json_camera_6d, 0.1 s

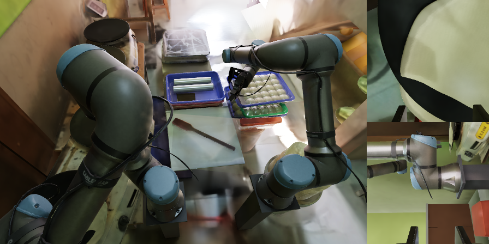R 242 -131 1034, -56 66 -50, 1 61 79, 41. L -430 431 704, 8 46 88, 30 -85 42, 70. Camera 1013, 0 -61 -80
{"right": {"position": [0.242, -0.131, 1.034], "rotation": [-0.829, -0.441, 0.345, 0.008, 0.607, 0.795], "gripper": 0.041}, "left": {"position": [-0.430, 0.431, 0.704], "rotation": [-0.950, -0.235, 0.207, 0.303, -0.855, 0.421], "gripper": 0.070}}

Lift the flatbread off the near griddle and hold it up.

{"right": {"position": [0.242, -0.131, 1.034], "rotation": [-0.829, -0.440, 0.345, 0.009, 0.607, 0.794], "gripper": 0.040}, "left": {"position": [-0.430, 0.435, 0.702], "rotation": [-0.969, -0.176, 0.175, 0.237, -0.868, 0.436], "gripper": 0.070}}
